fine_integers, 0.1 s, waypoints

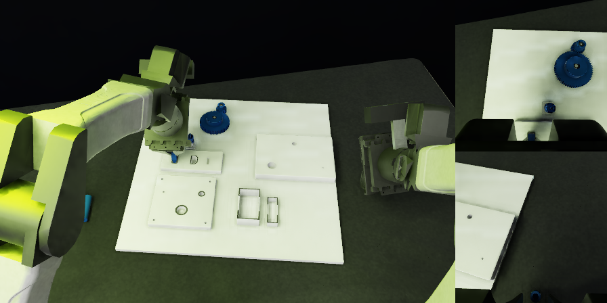R 344 -346 23, 72 0 -70, -1 -100 -1, 33. L 476 4 39, 55 -15 -82, -24 -97 1, 7. Camera -131 12 717, 65 -12 -75, -19 -98 0
34426,-34553,2281,-28932,171,-12176,3269,47556,441,3853,29004,-3445,9004,682

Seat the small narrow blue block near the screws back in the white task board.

34874,-34576,2684,-28860,107,-12356,3272,47504,482,2978,29026,-3459,8961,0
